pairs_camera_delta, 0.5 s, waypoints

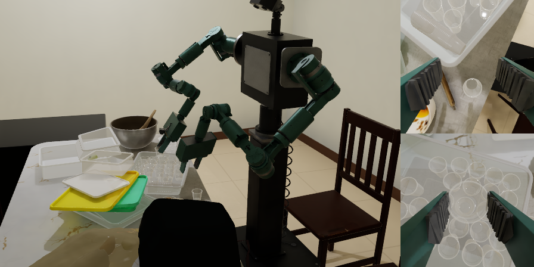R -182 67 2026, -54 82 17, -24 -35 91, 41. L -45 140 1816, -24 74 63, 82 -20 54, 62. Camera 888, 0 -94 -34

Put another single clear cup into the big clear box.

R: position x=-48 y=+68 z=-115 rotation rx=-0.1 ry=-9.2 rz=-3.2 grip=-1 | L: position x=+33 y=+48 z=-11 rotation rx=-2.7 ry=-7.7 rz=-4.9 grip=-1
